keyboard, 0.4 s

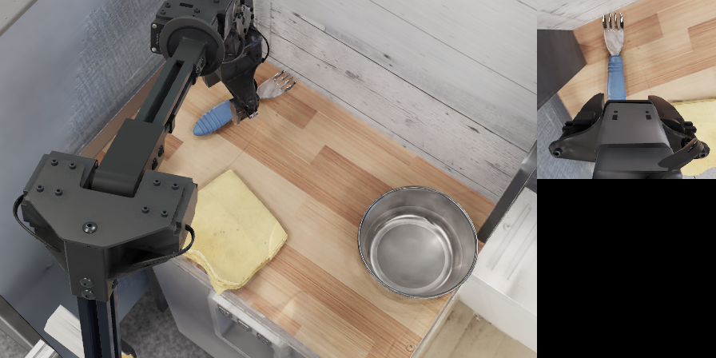R -43 765 447, 1 100 0, 54 0 -84, 44. Camera 839, 0 91 41, 100 0 0

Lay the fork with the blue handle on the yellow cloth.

> f12 w2 e1 x1
